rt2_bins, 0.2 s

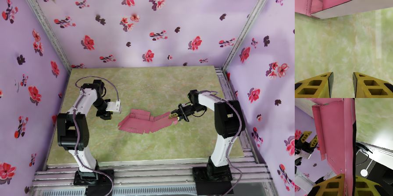R 281 -105 119, -22 90 -37, -73 -41 -55, 2. L 312 233 110, -6 -30 -95, -100 8 4, 26. Camera -150 43 986, 55 -2 -84, -3 -100 1

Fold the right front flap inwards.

0 130 129 124 126 114 134 255 109 117 125 133 128 143 182
